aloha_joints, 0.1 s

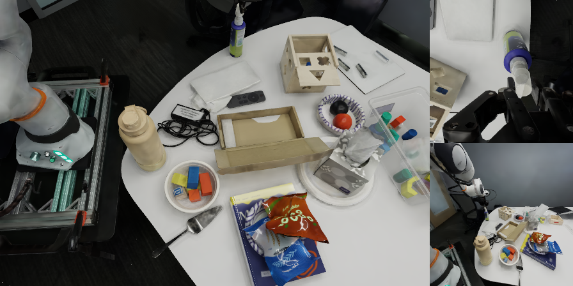R joints 4 25 34 -112 -27 142 25, 542 387 206, 19 9 -98, -47 88 -1, 26. Camera 409 -407 804, 3 45 -89, 100 -6 0
[0.064, 0.435, 0.598, -1.946, -0.464, 2.484, 0.431, 0.30]

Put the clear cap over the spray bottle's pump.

[0.081, 0.466, 0.577, -1.943, -0.489, 2.507, 0.449, 0.00]
